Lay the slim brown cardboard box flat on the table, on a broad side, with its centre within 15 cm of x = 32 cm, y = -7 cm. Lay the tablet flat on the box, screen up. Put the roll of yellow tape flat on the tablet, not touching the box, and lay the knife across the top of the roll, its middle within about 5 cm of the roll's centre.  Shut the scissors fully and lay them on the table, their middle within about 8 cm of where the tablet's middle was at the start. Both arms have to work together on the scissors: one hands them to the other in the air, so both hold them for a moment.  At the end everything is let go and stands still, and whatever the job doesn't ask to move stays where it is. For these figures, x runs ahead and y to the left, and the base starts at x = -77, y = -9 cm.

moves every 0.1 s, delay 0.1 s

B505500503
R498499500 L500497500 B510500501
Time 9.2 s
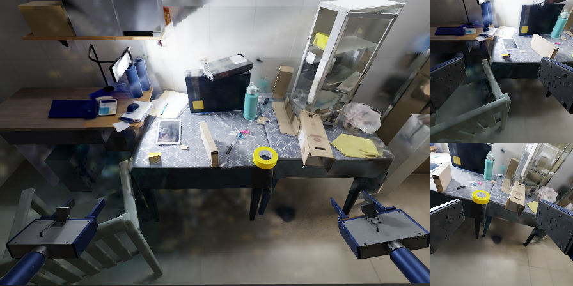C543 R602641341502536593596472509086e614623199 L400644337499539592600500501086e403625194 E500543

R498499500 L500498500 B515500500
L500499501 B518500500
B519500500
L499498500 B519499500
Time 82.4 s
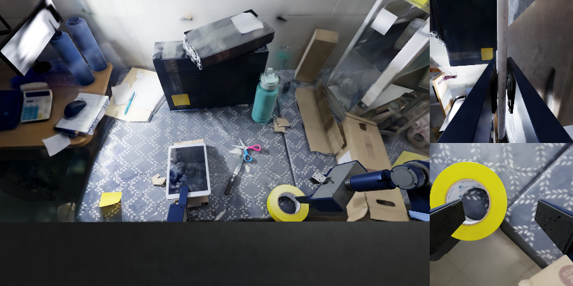C558 R578672311475594524569500572085e619630233 L474675313502521598503598479007e415630205 E500557

L501502499
L501502499
hold
L501502494492502500530
L502503489485504499530
L501504485483504498513
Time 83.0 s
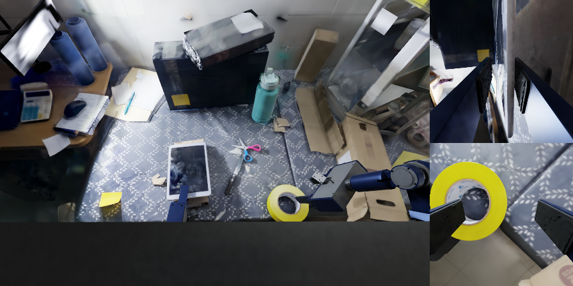C558 R578672311475594524569500572085e619630233 L474676312504529596501596471030e415628202 E500557

L501503485482504498500
L501503482489506498500
L502502481497507498500
L502503483500507500500
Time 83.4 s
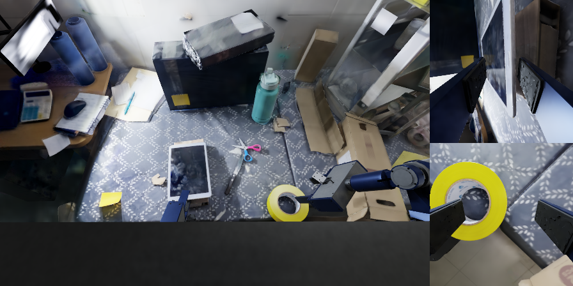C558 R578672311475594524569500572085e619630233 L475677306513546588500589454037e415623191 E500557

L500501491501503500500
L500501492500503500500
L501500491500505500500
L501500492500505500500
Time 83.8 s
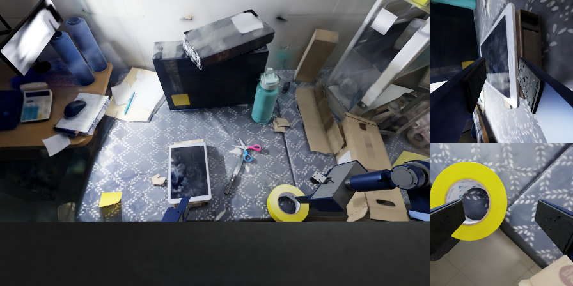C558 R578672311475594524569500572085e619630233 L476677301519545587497589455037e408622189 E500557

L501501493500504500500
L501501494500503500500
L500500495500503500500
L500500495499503499500
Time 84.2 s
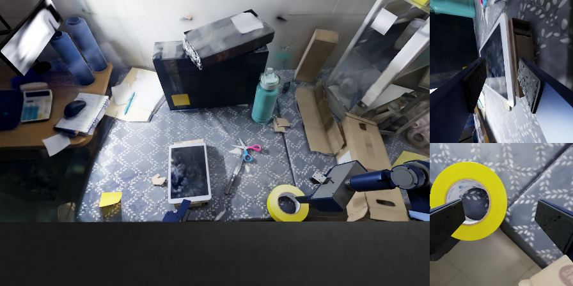C558 R578672311475594524569500572085e619630233 L476677298524545586493589455037e404622189 E500557

L500500494499503500500
L500501496
hold
hold
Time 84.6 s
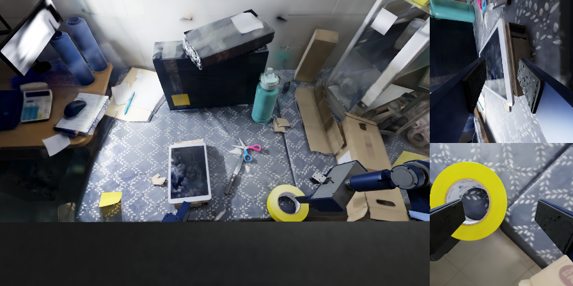C558 R578672311475594524569500572085e619630233 L476677297527546585492589455037e401621188 E500557

hold
hold
L500483498508500497513
L501467496516500494513
L492468511512501496500
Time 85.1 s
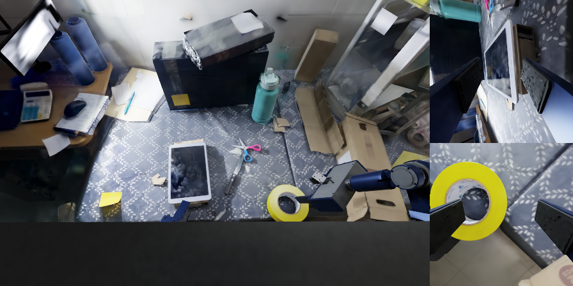C558 R578672311475594524569500572085e619630233 L476672296528538588496592461047e398621189 E500557

L484471529507501498500
L480472536506499497500
L482473535506500497500
L482474534505500498500e490503512
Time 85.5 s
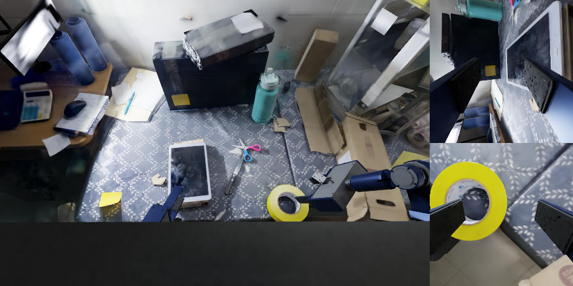C558 R578672311475594524569500572085e619630233 L471660306530526592500596473049e391623195 E500557

L481473534505500498500e490503512
L482474532502500496500
L483475531498500495500
L483476530495500495500
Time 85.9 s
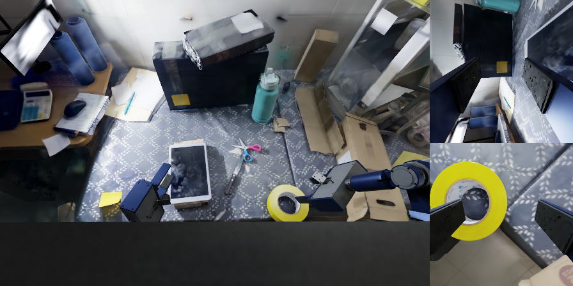C558 R578672311475594524569500572085e619630233 L462649320531521593503597477049e387624200 E500557

L483476530495499494500
L484476530496499493500
L483477529496500494500
L483475530495500494500
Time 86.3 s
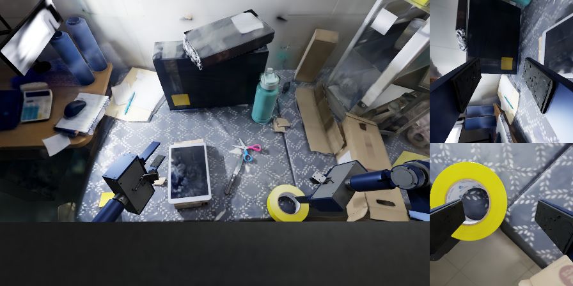C558 R578672311475594524569500572085e619630233 L455639334532524592512595471049e384626208 E500557

L484475531495500495500
L487479525492502493500
L489484520488504490500
L490486518487505489500
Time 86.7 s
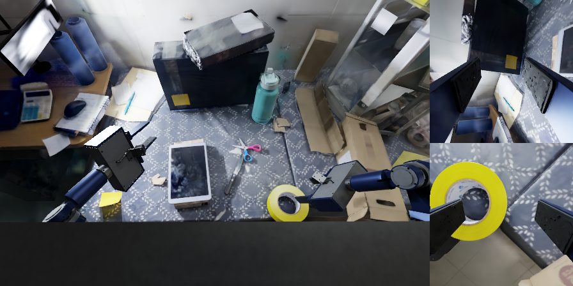C558 R578672311475594524569500572085e619630233 L448630345537531588521589460049e370625228 E500557

L491485518487505490500
L490484518487505490500
L489484519487505489500e457448542
L494490511493503494500e474466524
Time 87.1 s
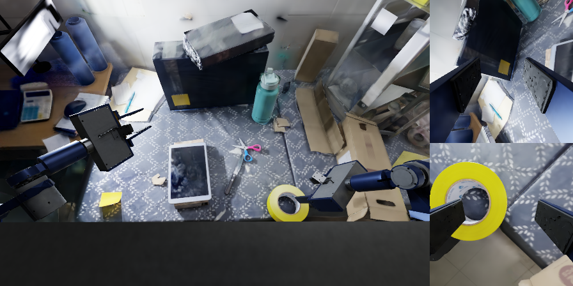C558 R578672311475594524569500572085e619630233 L445623352550540577531574441049e354612246 E500557

L497497504
hold
hold
hold
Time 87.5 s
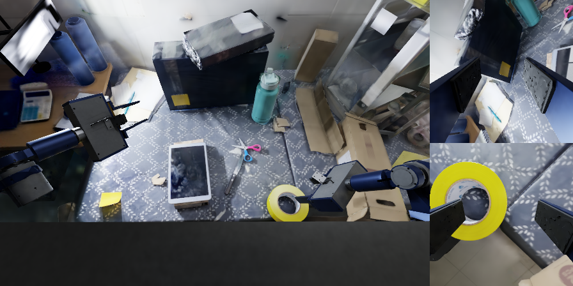C558 R578672311475594524569500572085e619630233 L443620355551541575532572439049e348605252 E500557

R499506501500500500482
R498512502500500500482
R497514501500500500493
R497512501
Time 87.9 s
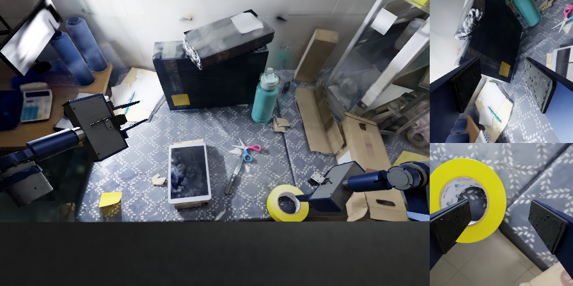C558 R578675312476594524569499572069e619630232 L443620355551541575532572439049e348605252 E500557

R498511501
R498509501
R498507501
R499507501
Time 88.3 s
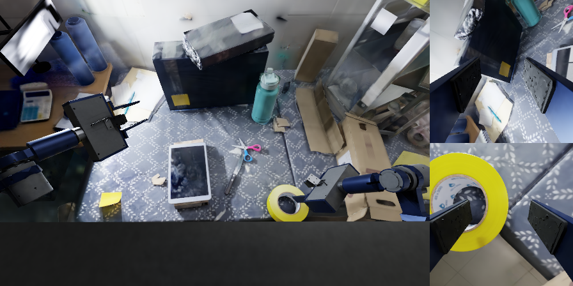C558 R577679312476594524569499572068e617630231 L443620355551541575532572439049e348605252 E500557

R499507501
R498506501
R498506501
R499506501
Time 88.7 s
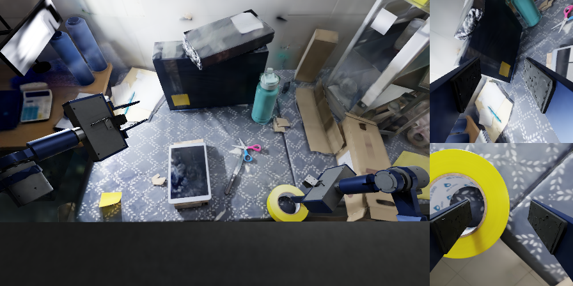C558 R576681313476594524569499572068e617630230 L443620355551541575532572439049e348605252 E500557

R499505501
R499505500
R499505500
R499505501
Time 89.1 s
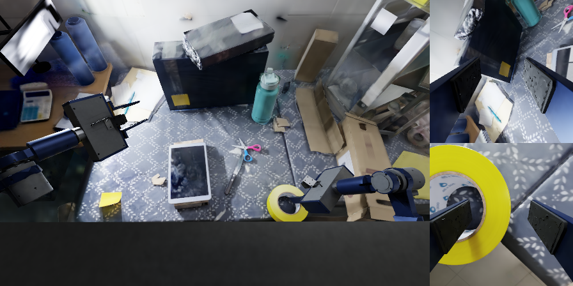C558 R576684313476594524569499572068e616631230 L443620355551541575532572439049e348605252 E500557

R499504501
R499504500
R499505500
R499505501
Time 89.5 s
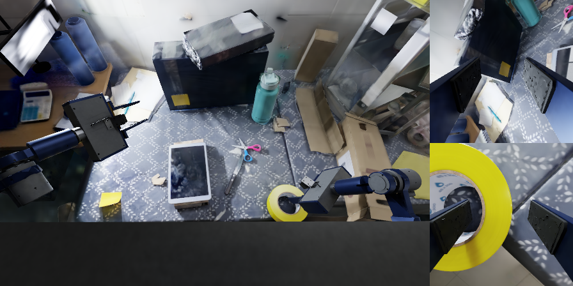C558 R575685313476594524569499572068e615631229 L443620355551541575532572439049e348605252 E500557

R499505501
R500504501
hold
hold
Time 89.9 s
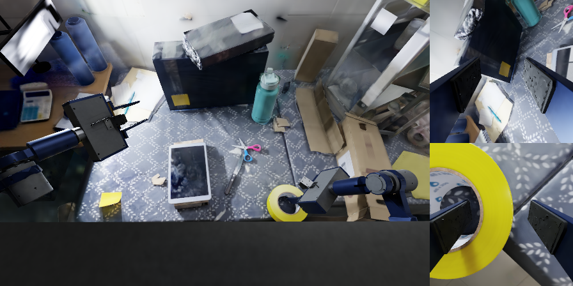C558 R575687313476594524569499572068e615631229 L443620355551541575532572439049e348605252 E500557

hold
hold
R500500500500500500460
R500500500500500500460
R499500499500500501460
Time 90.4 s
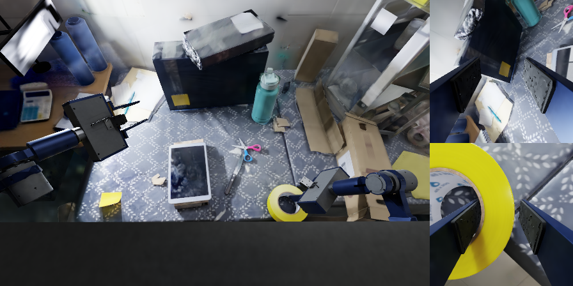C558 R575687313476594524569499573040e615631229 L443620355551541575532572439049e348605252 E500557

R500500500500500500465
R500501500500500500465
R500500500500500500465
R500485500
R500470500
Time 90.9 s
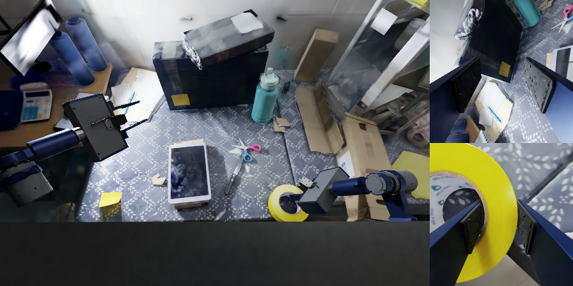C558 R575686313476594523568500573035e615631230 L443620355551541575532572439049e348605252 E500557

R485463505
R472462512
R466461514
R466461514
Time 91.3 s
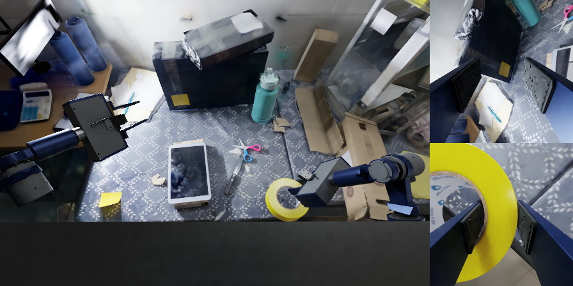C558 R568672315476595522569500572035e611632240 L443620355551541575532572439049e348605252 E500557

R469466512
R471468512
R484482506
R496495502
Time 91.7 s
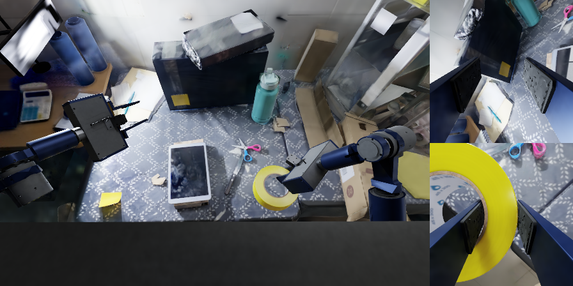C558 R555658320476594523569500573035e601631254 L443620354551541575532572439049e348605252 E500557

hold
hold
hold
hold
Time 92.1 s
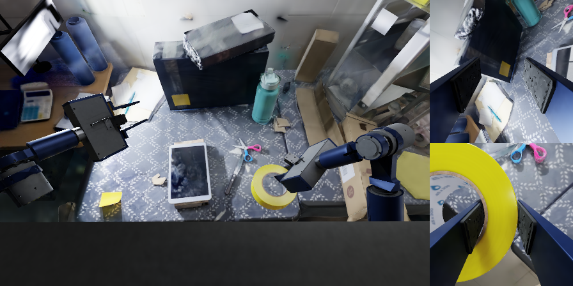C558 R555658319476594522569500573035e600631256 L443620355551541575532572439049e348605252 E500557

R498501502500501501490e498500500
R492503508499502502490e494500503
R485506515498504503490e488499508
R478508522498505504490e482498510
R470510527498505505490e476497513
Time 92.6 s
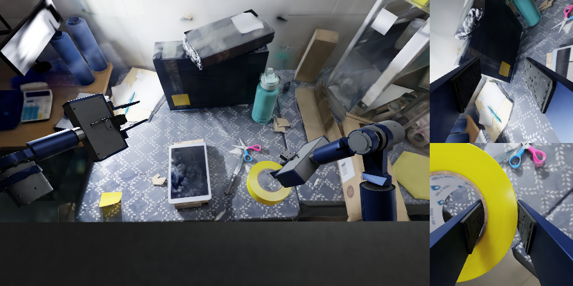C558 R551660324474594522572504570035e596631258 L443620355551541575532572439049e348605252 E500557

R463513529497505505490e472495516
R458514528497505504490e469492518
R453515527497504503490e467489519
R447514526497502501490e464486521
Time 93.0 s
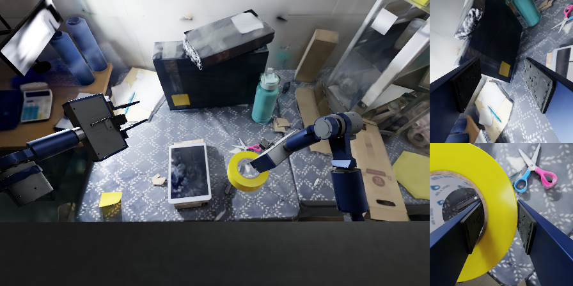C558 R535666336470593520576511564035e584628264 L443620354551541575532572439049e348605252 E500557

R443513522e464484521
R443512517500499499490e466483517
R443510513501497498490e465480516
R445507509502496498490e467479514
